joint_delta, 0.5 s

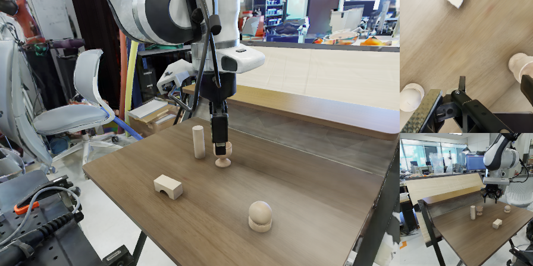R joints -2 35 -3 -109 4 146 35, 635 -48 102, 2 2 -100, 69 72 3, 70. Camera 309 -370 355, 58 69 -44, 74 -67 -7

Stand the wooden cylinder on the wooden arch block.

R568507490555482440586495
